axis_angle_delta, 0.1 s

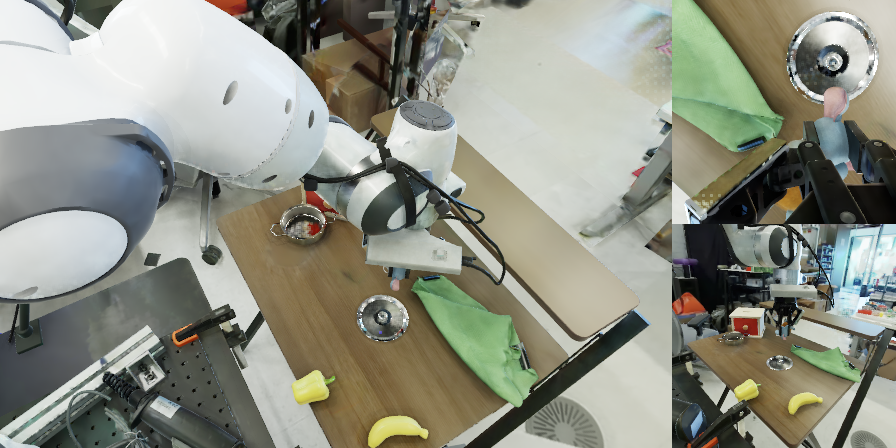R 652 65 107, 0 -1 -100, -82 57 -1, 26. Camera 336 -286 807, 30 55 -78, 88 -47 0

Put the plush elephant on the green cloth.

position: 3.0 -5.4 -0.1; rotation: 0.65 0.61 0.45 0.5; gripper: 0.0
